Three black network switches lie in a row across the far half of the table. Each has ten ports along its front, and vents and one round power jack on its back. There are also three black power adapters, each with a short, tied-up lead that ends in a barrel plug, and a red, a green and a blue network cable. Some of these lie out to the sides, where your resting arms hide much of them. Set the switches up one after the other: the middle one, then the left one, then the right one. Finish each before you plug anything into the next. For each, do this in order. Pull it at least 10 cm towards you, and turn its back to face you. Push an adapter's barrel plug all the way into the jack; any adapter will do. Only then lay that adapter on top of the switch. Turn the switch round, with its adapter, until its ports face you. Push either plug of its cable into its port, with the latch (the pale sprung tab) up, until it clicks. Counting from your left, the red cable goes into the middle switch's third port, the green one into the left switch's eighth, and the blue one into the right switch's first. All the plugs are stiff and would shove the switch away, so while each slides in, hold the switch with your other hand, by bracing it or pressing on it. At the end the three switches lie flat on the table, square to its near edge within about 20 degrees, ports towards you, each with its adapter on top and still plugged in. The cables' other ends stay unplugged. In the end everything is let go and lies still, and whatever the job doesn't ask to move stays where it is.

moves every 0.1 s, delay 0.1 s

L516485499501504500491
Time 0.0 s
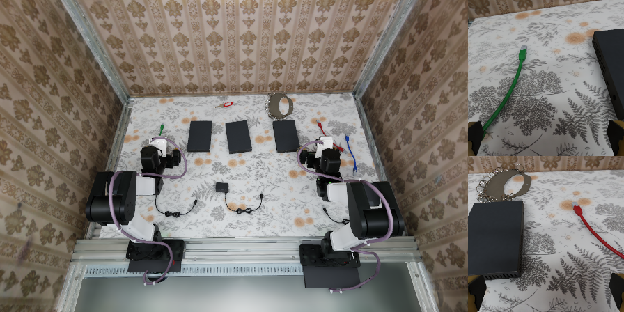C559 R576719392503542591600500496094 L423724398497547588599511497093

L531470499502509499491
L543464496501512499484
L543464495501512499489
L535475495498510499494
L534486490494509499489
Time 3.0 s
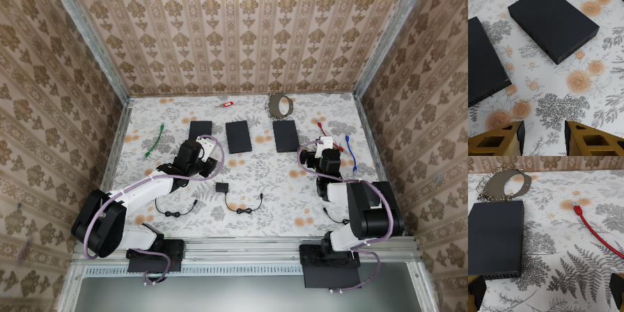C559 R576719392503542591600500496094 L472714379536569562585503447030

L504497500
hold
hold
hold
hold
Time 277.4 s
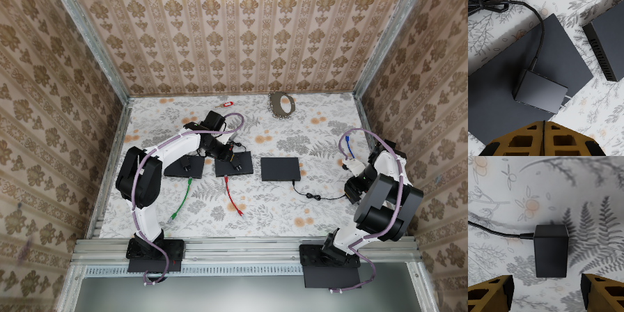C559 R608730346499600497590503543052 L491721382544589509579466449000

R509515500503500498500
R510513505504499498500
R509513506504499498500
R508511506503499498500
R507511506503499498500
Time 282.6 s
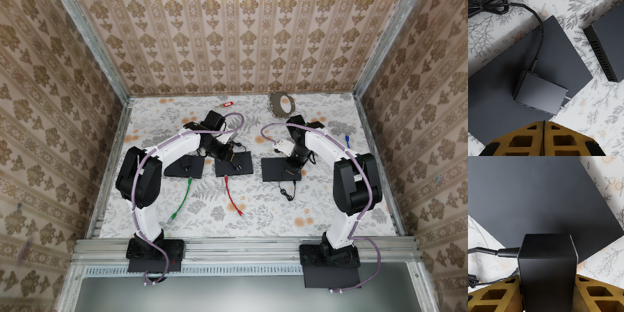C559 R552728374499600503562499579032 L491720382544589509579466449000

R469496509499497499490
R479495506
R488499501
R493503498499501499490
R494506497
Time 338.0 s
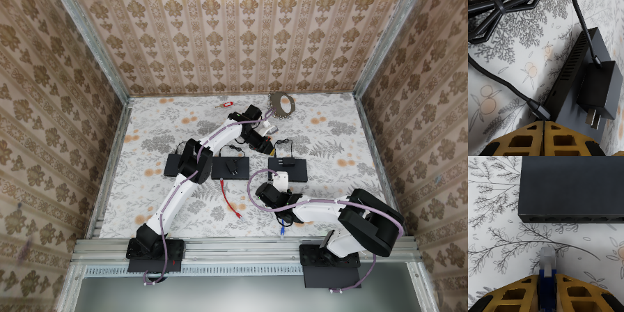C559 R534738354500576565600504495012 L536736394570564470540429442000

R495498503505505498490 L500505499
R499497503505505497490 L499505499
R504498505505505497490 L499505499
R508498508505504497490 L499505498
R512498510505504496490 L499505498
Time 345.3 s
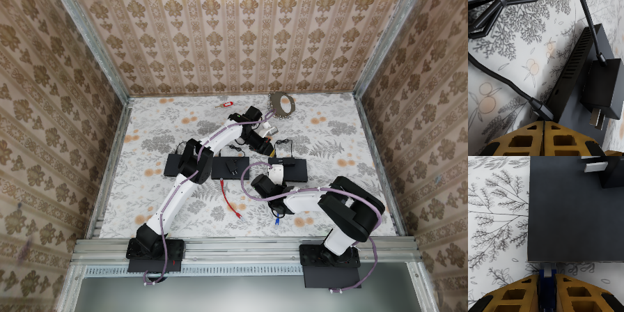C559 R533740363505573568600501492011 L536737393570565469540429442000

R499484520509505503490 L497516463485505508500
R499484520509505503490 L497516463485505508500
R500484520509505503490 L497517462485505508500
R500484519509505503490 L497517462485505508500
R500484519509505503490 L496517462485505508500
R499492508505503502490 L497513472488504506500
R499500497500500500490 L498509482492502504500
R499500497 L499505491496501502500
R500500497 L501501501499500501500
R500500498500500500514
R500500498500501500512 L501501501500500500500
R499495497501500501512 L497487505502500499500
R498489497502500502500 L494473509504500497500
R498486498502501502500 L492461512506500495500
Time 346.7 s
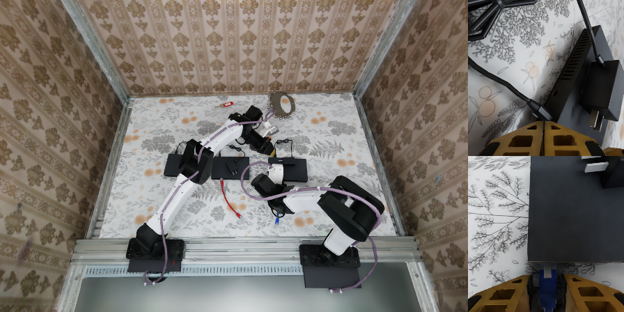C559 R533740364505573568600501492024 L537737393570565469540429442000

R499481497503501503500 L489448515509500493500
R499478496503501503500 L486436519511501492500
R499478495502501502500 L484426521512500491500
R502479493 L474428518512499493514
R506480491499501500500 L466435510510498495506
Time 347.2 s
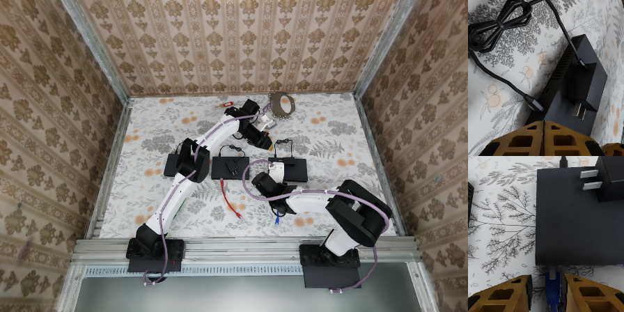C559 R532734364502571570600505492024 L534728397572564473539431439001

R508484491 L469447504508499497500
R513485492496501500505 L466462500507496501500
R517487494494500500505 L462477495506494505507
R519486494493499500500 L455486490506492509507
R516489494494499499500 L467481502509493505505
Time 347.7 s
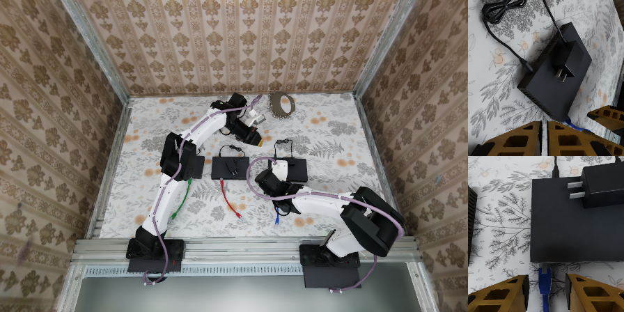C559 R535729363502573569599506491029 L521719393570567475545432442006

R516491493493498499505 L467477507512492505508
R518491492491497498505 L465480506512491506507
R523489493491497499500 L456484498510489509500
R516489493493497499500 L465482503510491507500
R516490492492496499505 L465481505511490507508
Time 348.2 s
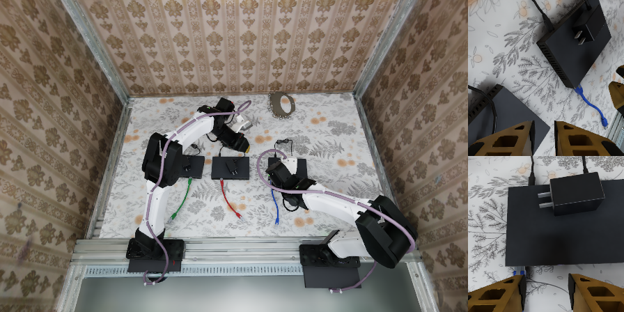C559 R543725363503577564599505489033 L507718387563576482557439444015

R517491491490495499505 L462483505510490508508
R522488492490496499500 L454486499509488511500
R516489492492496500500 L463484503509490509500
R515490490491495500505 L462484502509490509508
R516491489490495500505 L460486500509489510507
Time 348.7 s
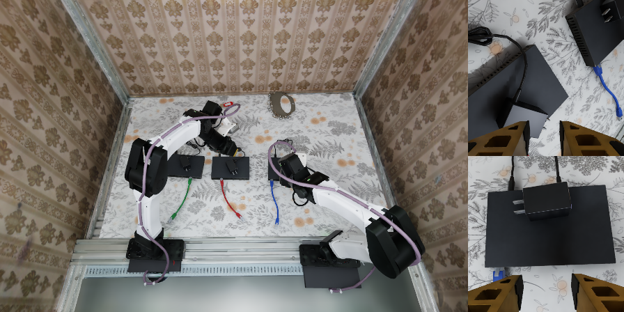C559 R550722364503582558599504489039 L494716384555583491568449448025

R520489490490495500500 L452488495508488512500
R514490490492495500500 L461486500508490509500
R514490489491495500505 L460485501508490510508
R515491488490495500505 L457488497507489511508
R520489489490496500500 L449491491506488513500
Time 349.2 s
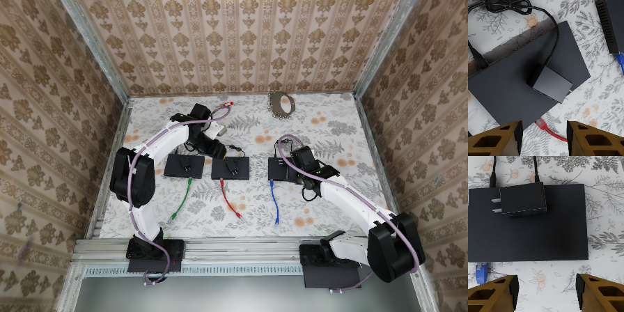C559 R557719363503587550599503490045 L481715381546589500578459453035

R514491489491496500500 L458489495505490511500
R513494487490495500505 L458488494505490512507
R514495487488495501505 L455490492505489513508
R518496487486495501500 L448492486504488515500
R513499487487495501500 L456490489504489512500
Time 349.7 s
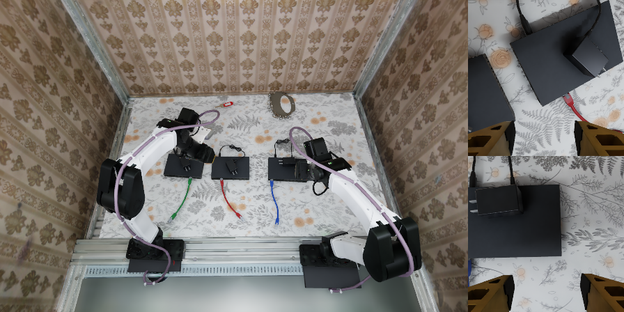C559 R565716364504590543599501489051 L467714377535593508587471460045

R511500486487495501500 L456490490504490512507
R512498485486495501500 L453491488503489513507
R515495487486496502500 L448492486503488515500
R511496487488496502500 L456491488503490513500
R508497485489495502509 L461492489503492512508
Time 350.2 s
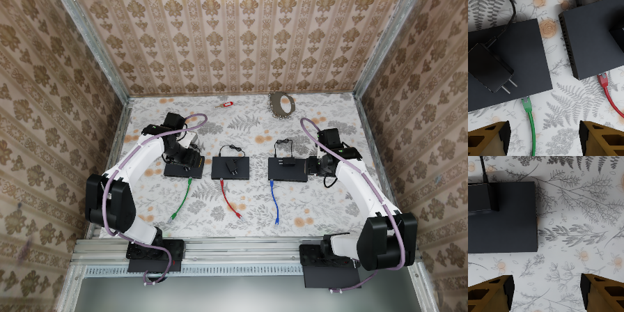C559 R573713364504594533599499490051 L452712372522597514594483470052

R505498484489495502509 L465493490503492511508
R506497486490496502505 L465493490502493511500
R504497487491497503500 L469492491503494510500
R502498487492497503500 L472492493503494509500
R501499487493497503500 L475493492502495508500
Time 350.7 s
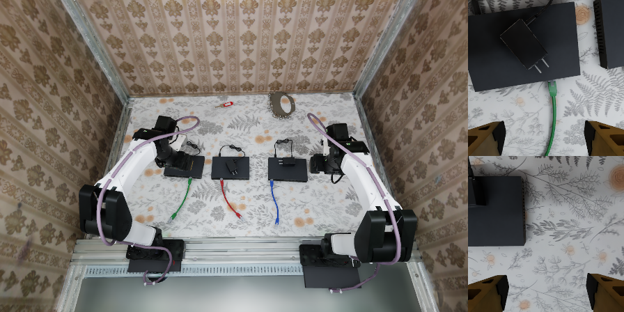C559 R578712363504596527600498492060 L444711369513598516597491477059

R500499488493498503500 L477493493502496507500
R500499488493498503500 L478493494502496507500
R499499489493498503500 L479494494502496507500
R499499489494498503500 L479493494502497507500
R498499489494498503500 L482494494502497506500
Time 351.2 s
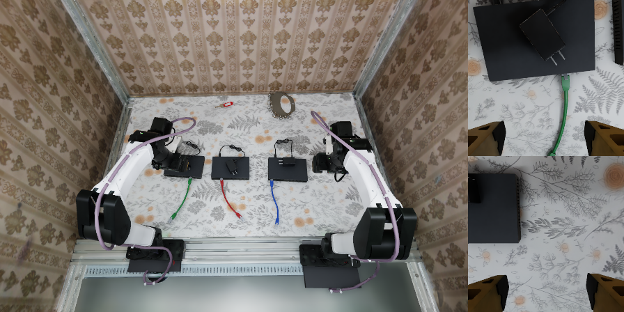C559 R580711363503597525600498493060 L439711368508598517598495480059

R497500489495499503500 L484493495502498505500
R496500489495499503500 L487494496502499505500
R495500489495499503500 L487494497502499505500
R495500489495499503500 L488494497502499505500
R495500490495499503500 L488494497502499505500
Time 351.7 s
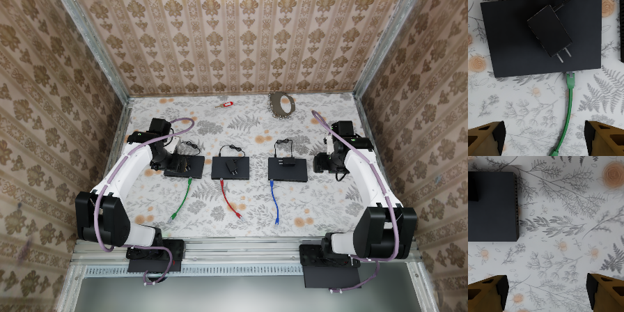C559 R580711362503597523600498493060 L438711367507598518598497482059

R496500492496499503500 L490494497501499504500
R497501494497499502500 L493497498
R499501496 L497499499
hold
hold
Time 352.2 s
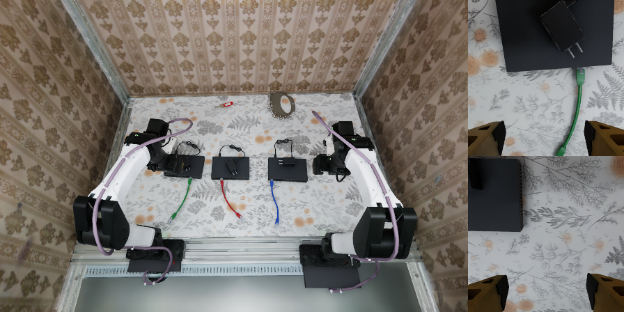C559 R579711360501598520600501495060 L435709366503598518598501483059

L501499502
L501499502
L501499502
L501499502
L501499502
L501499502
L501499502
L501499502
L501499502
L501499502
L501499502
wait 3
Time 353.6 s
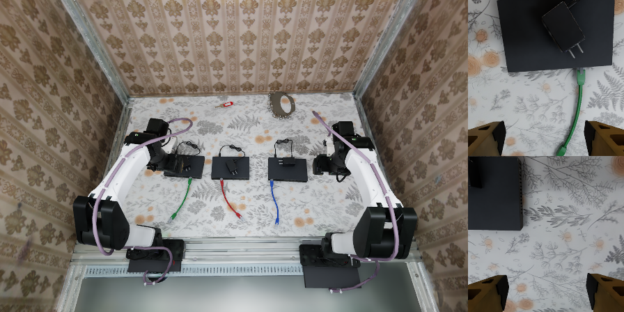C559 R579711360500598519600501495060 L435709367502598519598501483059

hold
hold
hold
hold
hold
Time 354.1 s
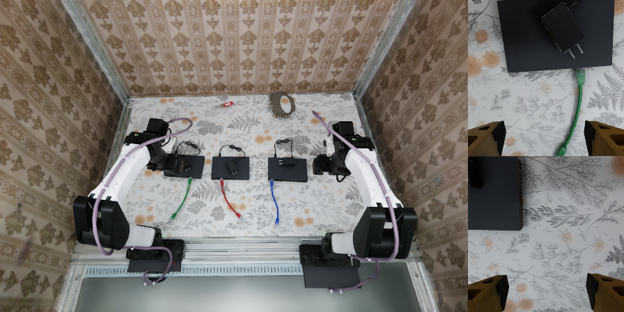C559 R579711360500598519600501495060 L435709367502598519598501483059

hold
hold
hold
hold
hold
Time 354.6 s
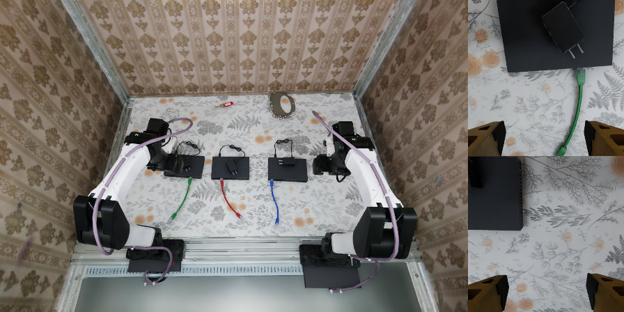C559 R579711360500598519600501495060 L435709367502598519598501483059

done
